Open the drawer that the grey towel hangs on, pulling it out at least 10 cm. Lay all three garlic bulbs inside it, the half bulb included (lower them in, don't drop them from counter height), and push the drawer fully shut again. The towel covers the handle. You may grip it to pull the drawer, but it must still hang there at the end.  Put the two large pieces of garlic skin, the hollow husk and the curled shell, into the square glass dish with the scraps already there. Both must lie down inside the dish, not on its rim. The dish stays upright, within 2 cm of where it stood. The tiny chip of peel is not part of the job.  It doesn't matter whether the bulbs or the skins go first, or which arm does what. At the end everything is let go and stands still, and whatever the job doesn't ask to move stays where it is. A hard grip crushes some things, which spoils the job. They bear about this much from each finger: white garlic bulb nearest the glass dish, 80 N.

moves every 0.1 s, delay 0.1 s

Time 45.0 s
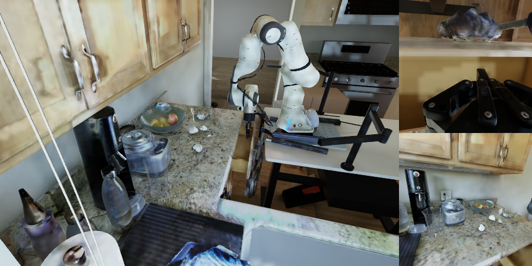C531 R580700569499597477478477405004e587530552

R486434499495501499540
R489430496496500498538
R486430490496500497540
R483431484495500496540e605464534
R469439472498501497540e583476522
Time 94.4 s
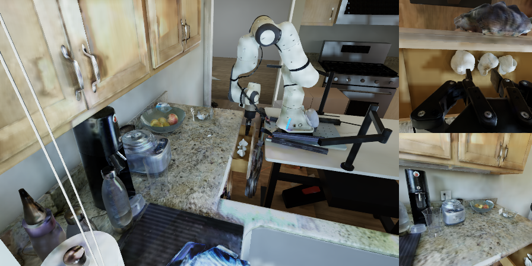C531 R584701580495599485479484404027e582534555

R533488461488500491474
R532502466490499488483
R530513469491499486492
R526522474493499485500
R525529479495499484500
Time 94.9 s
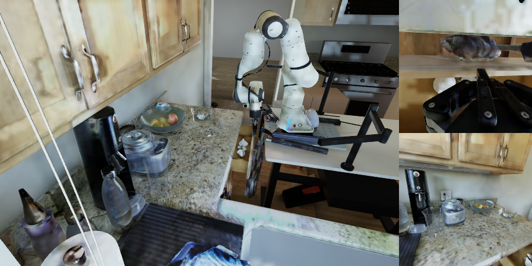C531 R595699568507597475480477405000e586530555

R524535485498499482500
R522538489500499482500
R521541491502499481500
R521542493504499481500
R520541495506500483500
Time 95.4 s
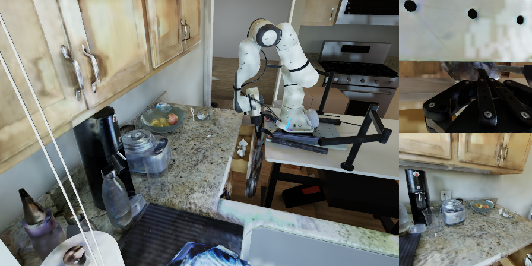C531 R602708564524594475478480404000e577540551

R518539498507500485500
R513536501507500489500
R508534503506500492500
R497526506505501497500
R489520508503502501500
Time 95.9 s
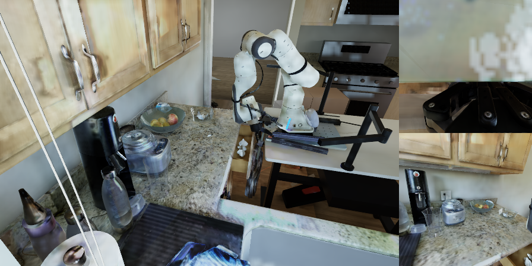C531 R605717562534592479478487403000e571550545

R482514509502502504500
R476512511501502507500
R470512512501502509500
R465512513500502510500
R460511514501503512500
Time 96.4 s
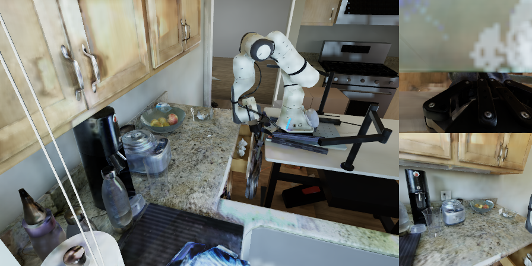C531 R603719563529594480478487403000e570552545

R457511515501503514500
R455510515502504515500
R455510514501504515500
R456510513502503515500
R457510513504503515500
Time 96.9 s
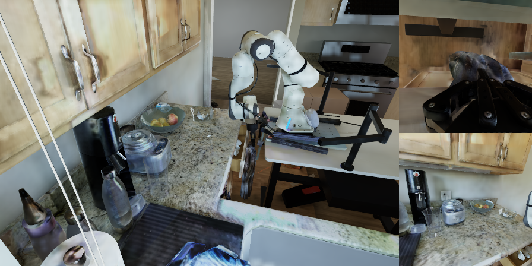C531 R592719567513598483477486404000e570551545

R458510512506502515500
R459510512507502515500
R462510510506501515500
R464510510505501515500
R467511509504501514500
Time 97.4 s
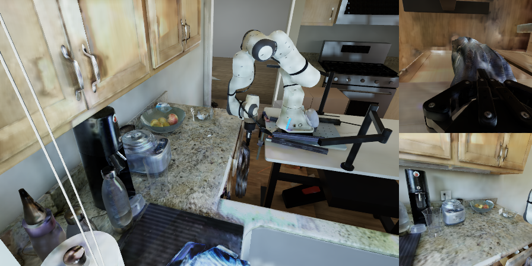C531 R582719570496599491476490403000e572551541

R468511509503501514500
R470510509503500513500
R470510509503500513500
R476509508502500510500e499516479
R481509506501499508500e499515483
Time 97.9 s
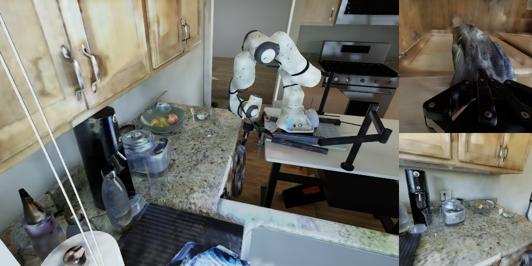C531 R575719572483598495475491404000e573551536

R486509505500499505500
R489509504500499504500
R490509504499499503500
R490509504499499503500
R491508503
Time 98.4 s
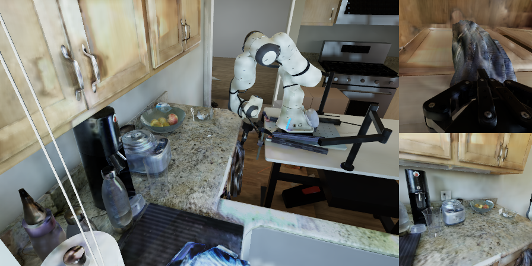C531 R573720572480598495476490403000e573552534

R493507503
R495507502
R495507502
R495507502
R495507502
R495507502
R495507502
R495507502
R495507502
R495507502
R495507502
R501498500498499498500
R507489498497498495500
R512478496494498493500
R517467495493499490500
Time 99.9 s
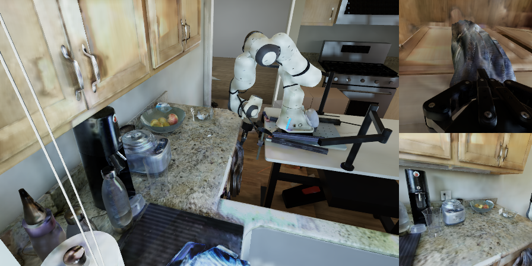C531 R573719572482598493478489403000e574550536

R516453494492500491500
R513442494491501492500
R508435492491501494514
R504431492491501495509
R499429492492501495540
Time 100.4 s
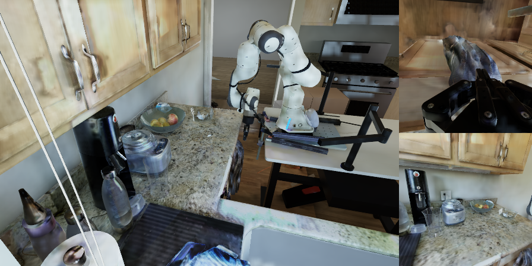C531 R577705571492598483479482404012e583536545

R496429493493501495540
R494435494495501496540
R493441496497501497540
R496457498499501499540
R499472501500502501540
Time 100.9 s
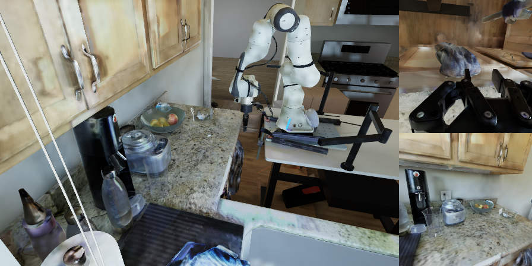C531 R575686568500597474479475405049e601519556

R501484503501502501539
R503491506502502500530
R502494507503501500521
R500495508503501500512
R499495506
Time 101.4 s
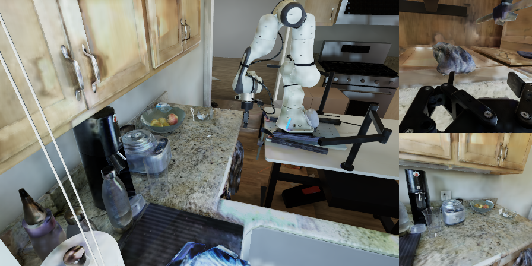C531 R575683568499597474478475406088e608515559

R499496503
R499497501
hold
hold
hold
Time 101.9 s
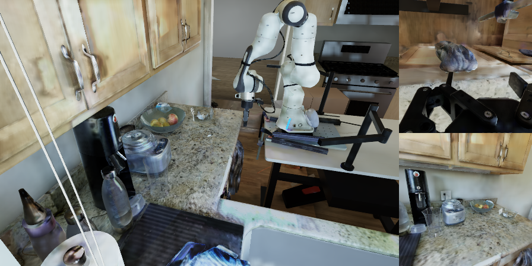C531 R575681569498597475477476406088e610515560

hold
hold
hold
hold
hold
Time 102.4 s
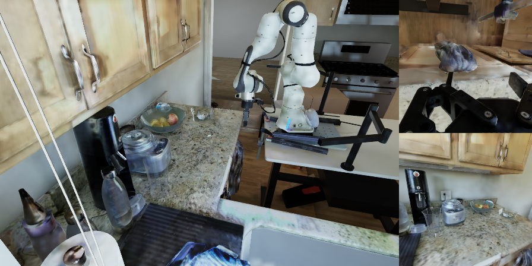C531 R575681569498597475478476406088e611515560

hold
hold
hold
hold
hold
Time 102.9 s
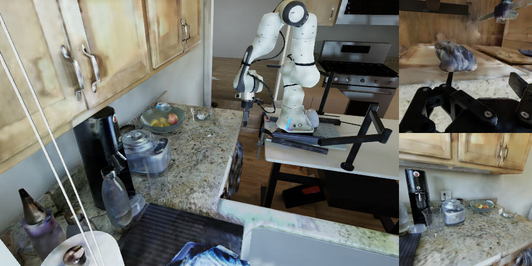C531 R575681569498597475478476406088e611515560

hold
hold
hold
hold
hold
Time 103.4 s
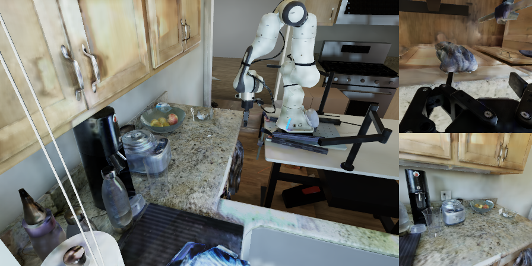C531 R575682569499597475478476406088e610515560

done
